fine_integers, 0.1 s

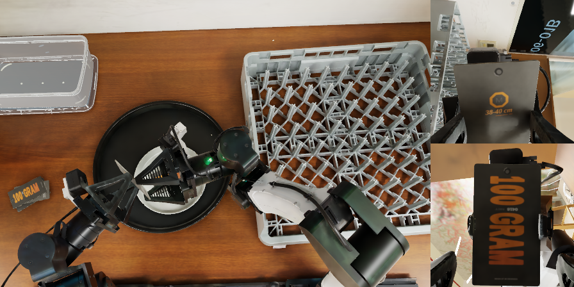R 201 131 243, -31 95 5, -13 1 -99, 78. L 211 164 240, 71 -70 4, 3 9 100, 48. Camera 23 -7 900, 37 1 -93, -3 -100 -2
20141,13085,24336,-15266,-1516,3506,7797,21128,16438,24034,14104,6631,5601,4846

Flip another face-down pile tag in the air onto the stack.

20128,13075,24301,-15266,-1516,3506,4358,21138,16450,24019,14104,6630,5602,4604
